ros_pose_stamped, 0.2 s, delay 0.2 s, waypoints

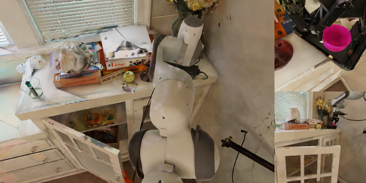R 640 -518 74, 18 -14 -97, -69 -72 -3, 59. Camera 148 -3 747, 55 -30 -78, -48 -88 0
pose: {position: {x: 0.6399, y: -0.5181, z: 0.0737}, orientation: {x: 0.921, y: -0.372, z: 0.112, w: 0.030}}
gripper: {position: 0.0594}

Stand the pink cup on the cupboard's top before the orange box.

pose: {position: {x: 0.6538, y: -0.4882, z: 0.1177}, orientation: {x: 0.914, y: -0.383, z: 0.125, w: 0.050}}
gripper: {position: 0.0191}
